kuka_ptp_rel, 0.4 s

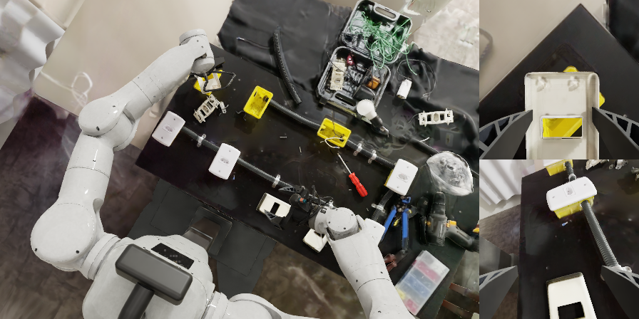R joints 24 -24 -73 -104 67 -8 42, 277 -184 112, -7 75 -65, 94 -17 -30, 88. L joints 24 -66 -22 -48 -143 22 75, 579 245 86, 14 9 -98, 71 -70 4, 73. Camera 246 -66 1150, 10 5 -99, 46 -89 0

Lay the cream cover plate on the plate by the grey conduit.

R: PTP_REL {A1 -9.03, A2 -1.22, A3 5.69, A4 5.20, A5 15.48, A6 -4.98, A7 7.40}
R: GRIP(89.4)
L: PTP_REL {A1 6.58, A2 16.15, A3 -4.42, A4 -26.45, A5 -3.32, A6 -0.80, A7 -6.97}
L: GRIP(32.5)
